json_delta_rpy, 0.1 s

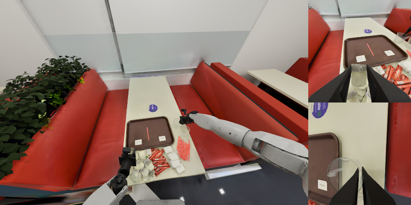R 698 -194 62, 37 28 -89, 14 -96 -25, 7. L 417 214 144, 91 -7 -41, -8 -100 0, 39. Base. Camera 159 61 847, 72 -1 -70, -1 -100 0

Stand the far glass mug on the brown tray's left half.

{"right": {"position": {"x": 0.7, "y": -0.1, "z": 0.2}, "rotation": {"roll": 0.0, "pitch": -0.2, "yaw": -0.1}, "grip": 0.00}, "left": {"grip": 0.31}}
